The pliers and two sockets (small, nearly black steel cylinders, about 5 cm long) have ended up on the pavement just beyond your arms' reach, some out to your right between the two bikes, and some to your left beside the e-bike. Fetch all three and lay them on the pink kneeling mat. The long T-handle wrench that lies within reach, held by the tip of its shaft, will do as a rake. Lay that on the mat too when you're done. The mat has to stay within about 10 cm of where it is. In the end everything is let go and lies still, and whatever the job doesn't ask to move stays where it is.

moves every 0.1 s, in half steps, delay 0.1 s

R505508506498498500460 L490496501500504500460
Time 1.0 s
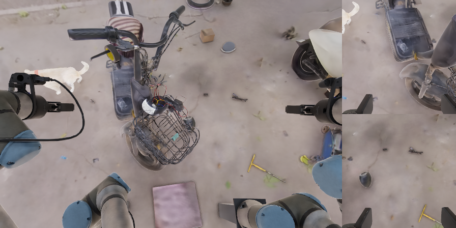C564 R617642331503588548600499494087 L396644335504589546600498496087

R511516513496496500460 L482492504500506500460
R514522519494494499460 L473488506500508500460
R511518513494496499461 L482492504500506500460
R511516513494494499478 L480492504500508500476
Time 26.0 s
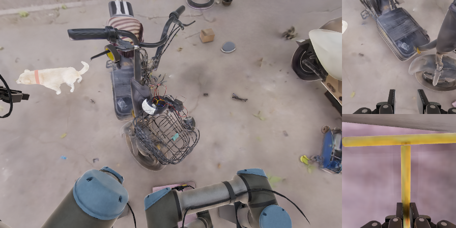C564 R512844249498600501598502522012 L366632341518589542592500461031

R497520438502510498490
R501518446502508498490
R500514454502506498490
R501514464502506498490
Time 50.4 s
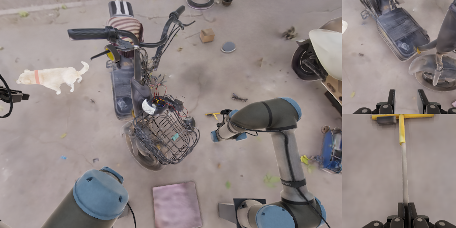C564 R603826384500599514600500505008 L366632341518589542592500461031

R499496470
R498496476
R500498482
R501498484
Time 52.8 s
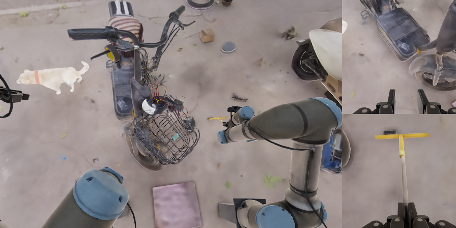C564 R603791372500599514600500505008 L366632341518589542592500461031

hold
hold
hold
hold
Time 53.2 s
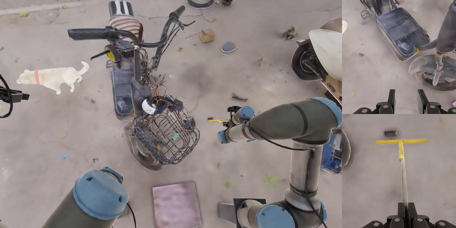C564 R603791372500599514600500505008 L366632341518589542592500461031

R499502508
R500506526500504500492
R503512554502508500492
R507520581504514498492
R511524605504516496492
R515528626504520496492
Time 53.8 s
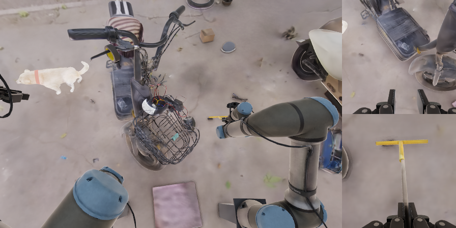C564 R603793383501599516600499499008 L366632341518589542592500461031

R522532640506524497492
R525532651508528497492
R531532657508530497492
R537530658508530497492
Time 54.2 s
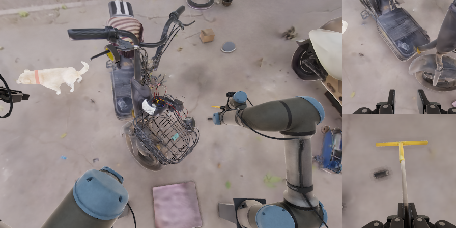C564 R607798409506598519599497483008 L366632341518589542592500461031

R543530656508530497492
R547526649508532495492
R552524639508532497492
R555520627510532497492
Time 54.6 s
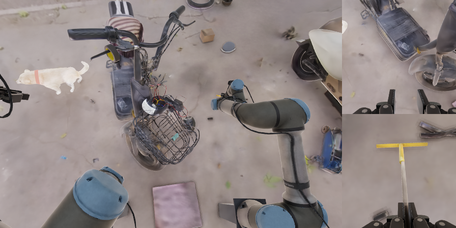C564 R616802441514596523592496462008 L366632341518589542592500461031

R556516615510530497492
R556514599510528497492
R553512583508526497492
R550508569508524499492
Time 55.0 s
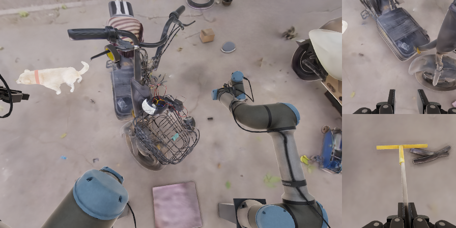C564 R624804459519595526585498447008 L366632341518589542592500461031

R545506556508520499492
R539504541506516499492
R530504529504512498492
R519504516502508500492
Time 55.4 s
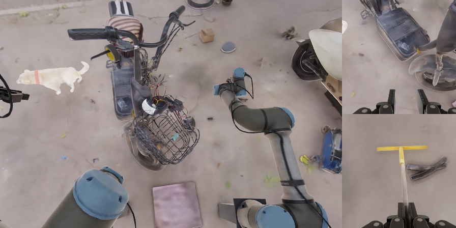C564 R632804469523593528578500437008 L366632341518589542592500461031

R510506505
R504504500
R500504498
R500504498
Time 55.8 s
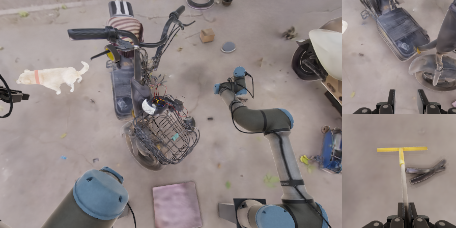C564 R633804470524593528576500435008 L366632341518589542592500461031

R502504498
R502502500
hold
hold
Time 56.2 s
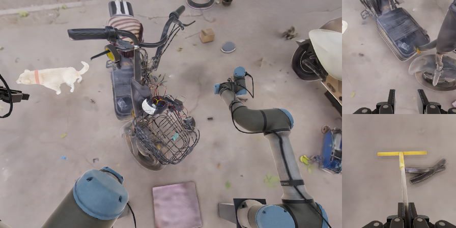C564 R633805470524593528576500435008 L366632341518589542592500461031

hold
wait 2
R498512496
R499524492
R497532490
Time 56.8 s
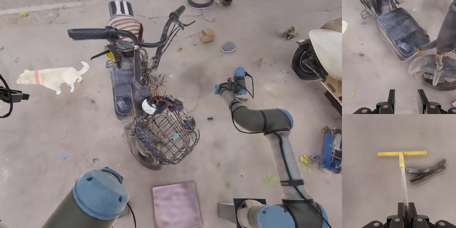C564 R634806470524593529576500435008 L366632341518589542592500461031

R497534488
R497522492
R499518494
R496518496
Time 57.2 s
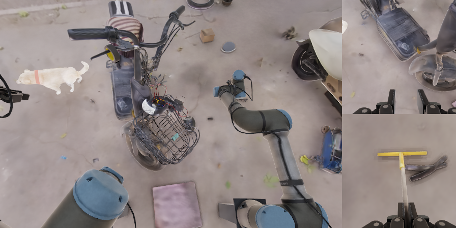C564 R633811468524593529576500435008 L366632341518589542592500461031

R491522489
R485520485
R482520480
R487508491
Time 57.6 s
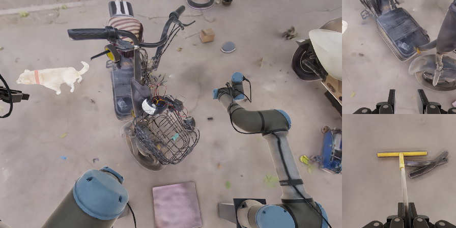C564 R632815466524593528576500435008 L366632341518589542592500461031

R487508489
R485510485
R482516480
R481516482
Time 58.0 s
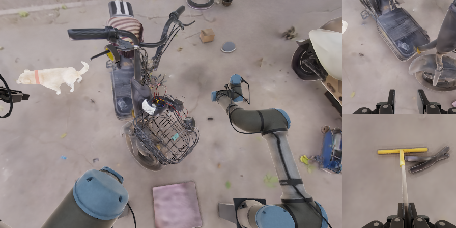C564 R630818463524593528576500435008 L366632341518589542592500461031

R481516482
R485512485
R485514487
R487516487
